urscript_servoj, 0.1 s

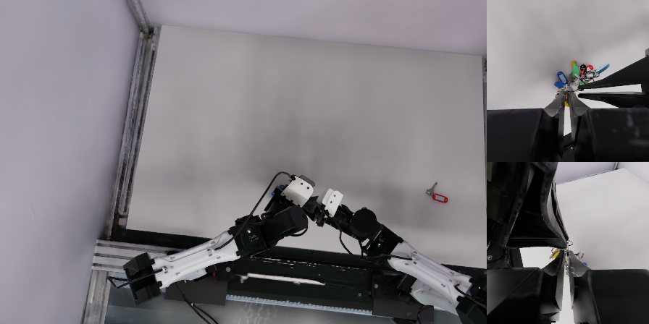R joints 56 73 35 30 -10 -1, 200 46 204, 39 91 -13, 92 -39 0, 1. L joints -62 64 56 -36 -30 -21, 204 77 206, 72 -33 -60, -45 -89 -5, 3. Camera 11 173 1369, 23 3 -97, 11 -99 0
servoj([0.9770, 1.2723, 0.6045, 0.5249, -0.1812, -0.0188]) # right
rq_move(251) # right
servoj([-1.0876, 1.1246, 0.9783, -0.6280, -0.5156, -0.3714]) # left
rq_move(245) # left

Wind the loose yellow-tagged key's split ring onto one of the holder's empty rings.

servoj([0.9687, 1.2709, 0.6038, 0.5241, -0.1794, -0.0156]) # right
rq_move(255) # right
servoj([-1.0896, 1.1264, 0.9787, -0.6173, -0.5116, -0.3756]) # left
rq_move(255) # left
